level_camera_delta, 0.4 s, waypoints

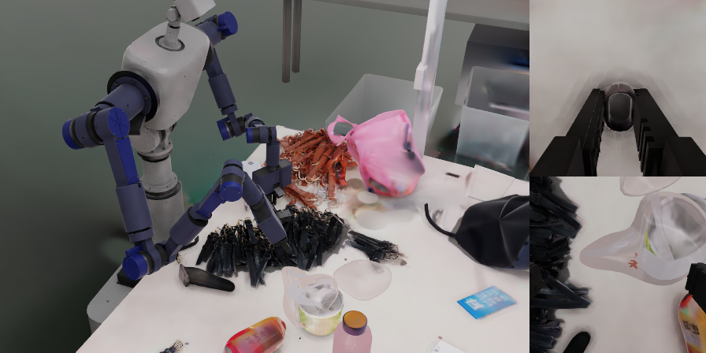R 48 1065 1259, 45 89 13, 27 0 -96, 82. L 25 1289 1718, -1 100 -1, -79 -1 -62, 15. Camera 1301, 0 56 83, 100 0 0

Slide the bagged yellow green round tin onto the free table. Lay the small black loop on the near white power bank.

R500500500500500500499 L500489500500500500489
